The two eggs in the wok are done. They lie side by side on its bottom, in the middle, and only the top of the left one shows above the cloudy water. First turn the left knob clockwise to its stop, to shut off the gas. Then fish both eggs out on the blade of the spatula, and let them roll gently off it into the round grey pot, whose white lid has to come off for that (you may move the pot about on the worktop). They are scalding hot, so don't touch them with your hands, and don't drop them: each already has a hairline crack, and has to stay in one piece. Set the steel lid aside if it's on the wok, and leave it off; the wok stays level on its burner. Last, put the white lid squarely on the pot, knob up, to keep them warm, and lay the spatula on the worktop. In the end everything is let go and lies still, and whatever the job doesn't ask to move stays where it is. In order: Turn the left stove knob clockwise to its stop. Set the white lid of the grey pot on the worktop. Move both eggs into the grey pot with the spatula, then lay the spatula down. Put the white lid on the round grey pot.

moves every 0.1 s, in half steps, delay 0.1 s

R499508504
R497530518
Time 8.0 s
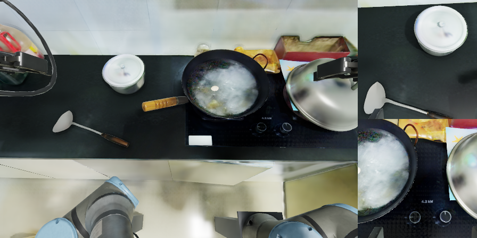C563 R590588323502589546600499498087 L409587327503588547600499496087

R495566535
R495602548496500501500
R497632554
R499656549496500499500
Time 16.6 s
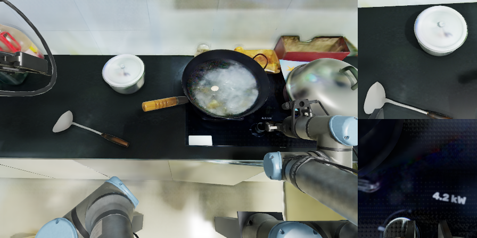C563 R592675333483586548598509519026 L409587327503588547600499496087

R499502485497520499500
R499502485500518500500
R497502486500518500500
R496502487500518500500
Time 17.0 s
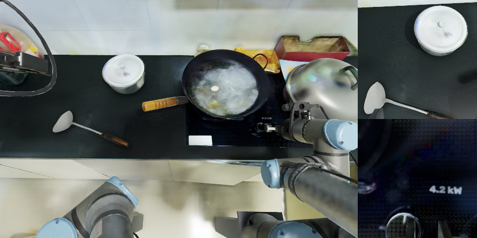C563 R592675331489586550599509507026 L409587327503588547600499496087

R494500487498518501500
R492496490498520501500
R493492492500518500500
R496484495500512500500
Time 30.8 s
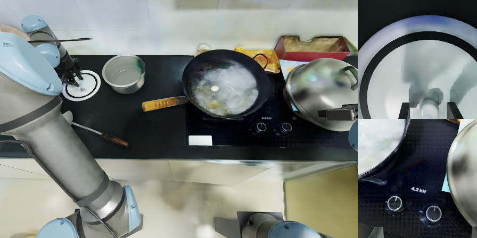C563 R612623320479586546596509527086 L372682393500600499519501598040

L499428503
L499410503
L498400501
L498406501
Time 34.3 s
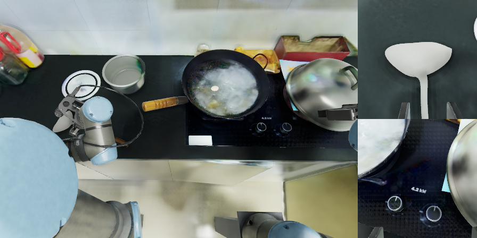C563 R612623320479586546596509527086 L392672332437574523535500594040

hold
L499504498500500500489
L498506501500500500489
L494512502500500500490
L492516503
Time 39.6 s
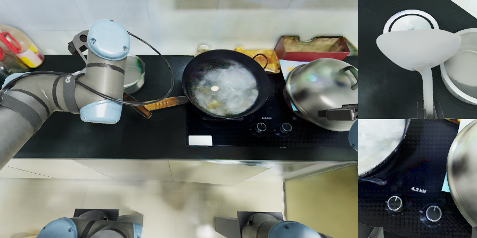C563 R612623320479586546596509527086 L439626354461583539571500571009

L720498515487550487492
L755500487485556486492
L730498487485550488492
L718502459486548490492
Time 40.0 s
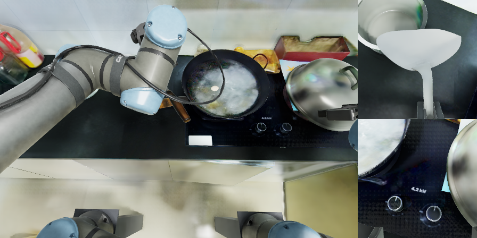C563 R612623320479586546596509527086 L483625356484589542591497542009

L727502435484552491492
L707502439489546491492
L673504430487540494492
L657504422487536494492
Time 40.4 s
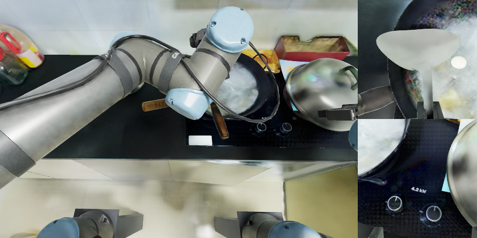C563 R612623320479586546596509527086 L519626346500593537599494515009

L683502403485542492492
L613502433492526496492
L549502469497512499492
L512502492
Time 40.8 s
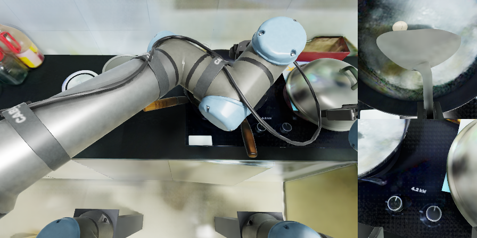C563 R612623320479586546596509527086 L544626333510595529600491496009

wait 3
L500504500498500501492
L500508500496500499492
L496520501492500501492
L496526501487500500492
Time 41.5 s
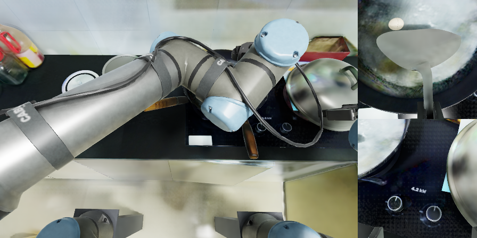C563 R612623320479586546596509527086 L545627332510596528599491495009

L496522501490500501492
L496520501491500499492
L494524502489500499492
L494528502487498500492
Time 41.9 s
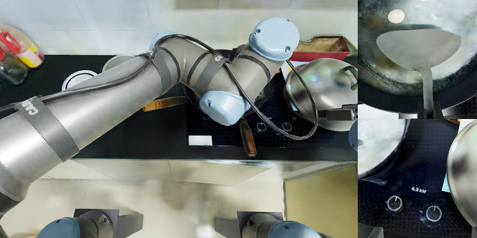C563 R612623320479586546596509527086 L544631333510597522599491495009

L494530502485500501492
L494528502487500500492
L494528502487500500492
L496528501489500499492
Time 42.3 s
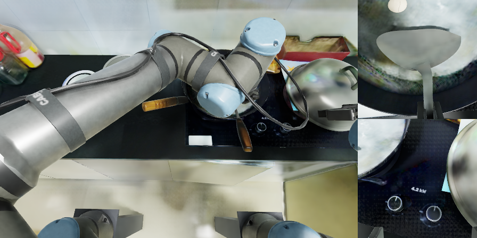C563 R612623320479586546596509527086 L543637333510599513599491496009

L497530503489500499492
L497524503492500501492
L496526501494500502492
L499524503496500499492
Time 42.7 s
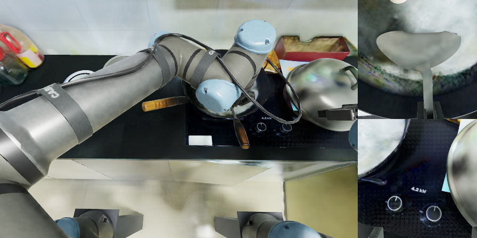C563 R612623320479586546596509527086 L542642333510599507599490497009

L500530506496500499492
L501528508
L501522515
L500514519
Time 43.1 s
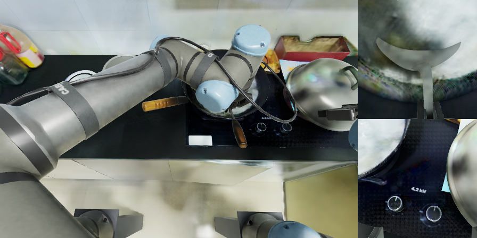C563 R612623320479586546596509527086 L542646334510599505599490497009

L500512525503500501492
L501508529506500500492
L500508532508500499492
L499510530510500499492
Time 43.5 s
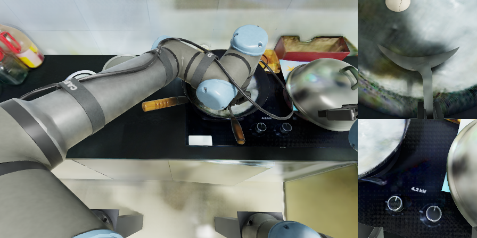C563 R612623320479586546596509527086 L542648339510599507599490497009

L499512528511500501492
L501512527511500501492
L501510527511500501492
L501510527509500501492
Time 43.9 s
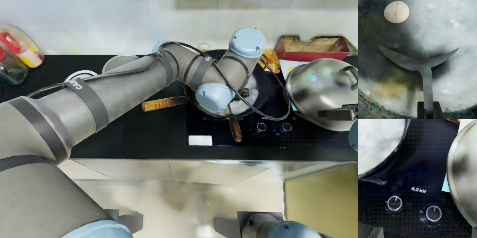C563 R612623320479586546596509527086 L542650344510599514599490497009

L501510527511500501492
L501510527511500501492
L501508529510500499492
L501510529509500501492
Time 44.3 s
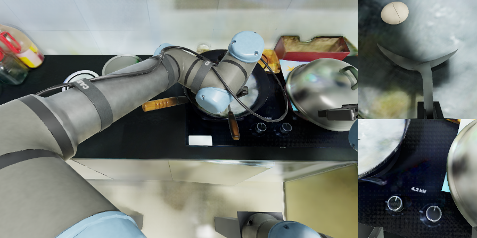C563 R612623320479586546596509527086 L543651349510597520599491496009

L501510529509500501492
L501508529511500501492
L503506528510500499492
L503508527510500499492
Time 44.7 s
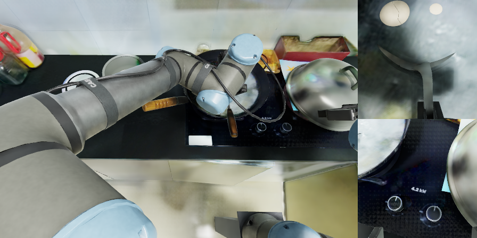C563 R612623320479586546596509527086 L543653355510596526599491495009

L501510529511500501492
L501510529511500501492
L501508529511500501492
L501506529510500499492
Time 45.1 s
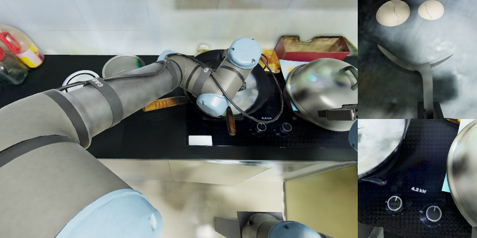C563 R612623320479586546596509527086 L543654360510594532599491495009

L499506530511500501492
L499506530511500501492
L500504519509500501492
L501500516510500499492
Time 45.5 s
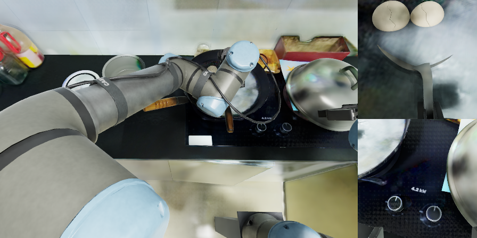C563 R612623320479586546596509527086 L544655365510592539599491494009

L501502516511500501492
L502502518511500501492
L501500516509500501492
L501496515508500499492
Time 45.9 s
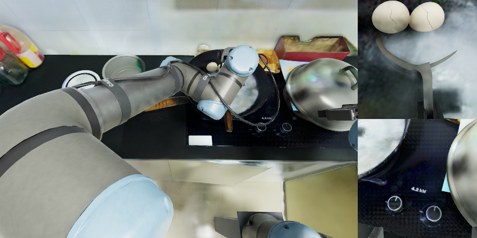C563 R612623320479586546596509527086 L544655368510589544599492494009

L501498515509500501492
L500500513508500499492
L499498511506500500492
L499496509
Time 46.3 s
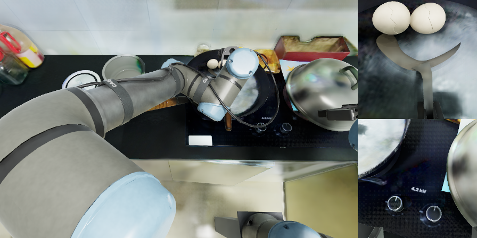C563 R612623320479586546596509527086 L544655371510587549599492493009

L499496511504500501492
L499494511
L501496510
L500498506503500501492
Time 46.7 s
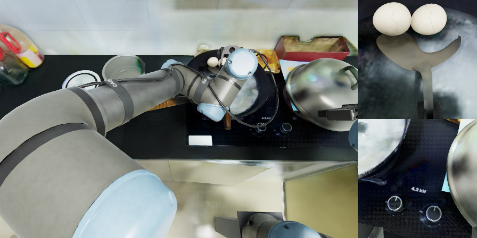C563 R612623320479586546596509527086 L544654372510586551599492493009

L500496506
L499492511506500500492
L501490515508500499492
L501490516508500499492
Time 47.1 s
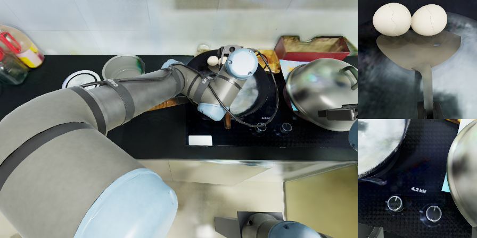C563 R612623320479586546596509527086 L544653374510584553599492493009

L501494510
L501498504
hold
hold
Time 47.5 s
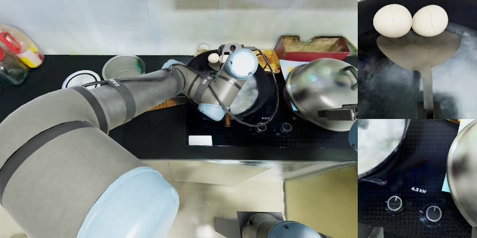C563 R612623320479586546596509527086 L544652376510583555599492493009

hold
L499502498
L499502496499500503492
L500506487496502506492
L501508483494502508492
L503510476492502507492
L503508476491500505492
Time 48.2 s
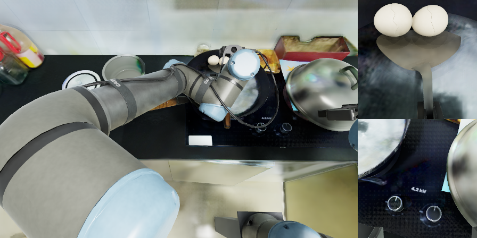C563 R612623320479586546596509527086 L544654373508585552600496492009

L501506472488500502492
L501500472487500500492
L501496470485500499492
L501496470483500499492
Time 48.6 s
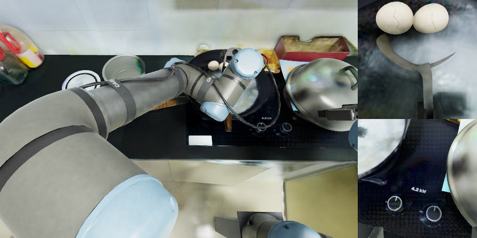C563 R612623320479586546596509527086 L544656368506589546600497492009

L501492470483500499492
L501492470485500499492
L501490470489498499492
L501490472489498499492
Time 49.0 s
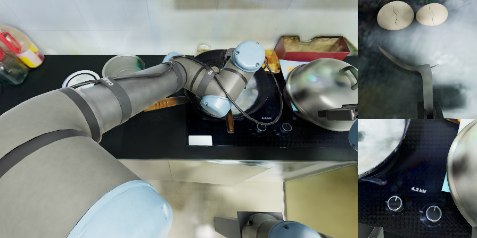C563 R612623320479586546596509527086 L544656363506593536600496492009

L501490472491500499492
L503488472489500499492
L499488473491500499492
L499490473491500499492
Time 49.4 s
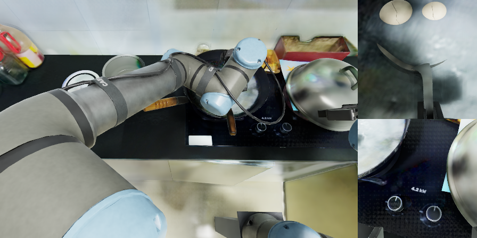C563 R612623320479586546596509527086 L544654358506595530600496493009

L501492483
L499496492
L500500506503500501492
L499502517506500500492
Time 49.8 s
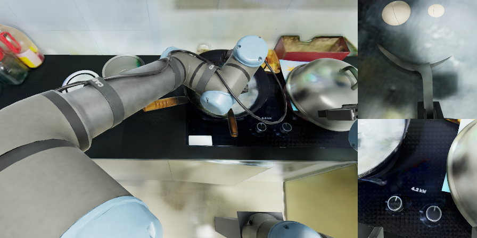C563 R612623320479586546596509527086 L544653355507596528600495493009

L501504527509500501492
L501506529510500499492
L501508527509500501492
L501506529510500499492
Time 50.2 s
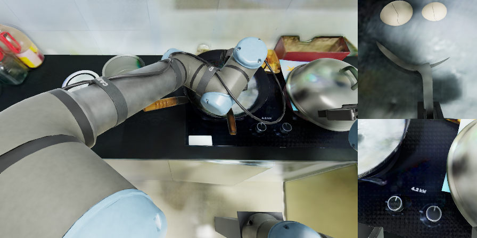C563 R612623320479586546596509527086 L544654360507594533600495493009

L499506528511500501492
L499502530513500500492
L498504520509500501492
L501504516509500501492
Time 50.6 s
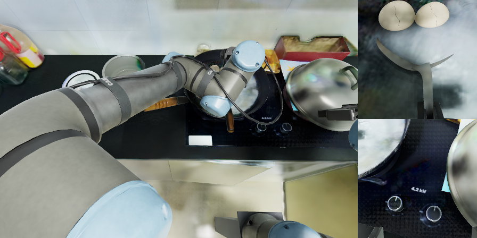C563 R612623320479586546596509527086 L544655365507592539600496493009

L501502516510500499492
L499502517513500500492
L499500515510500499492
L499500515509500501492
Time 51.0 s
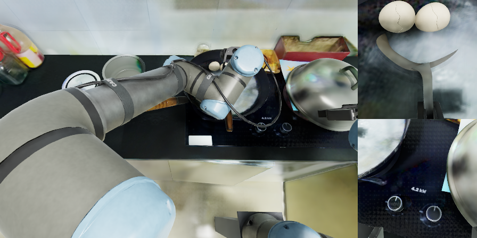C563 R612623320479586546596509527086 L544655368507589545600496492009

L501498515508500499492
L500500513506500500492
L501498510506500500492
L501498510
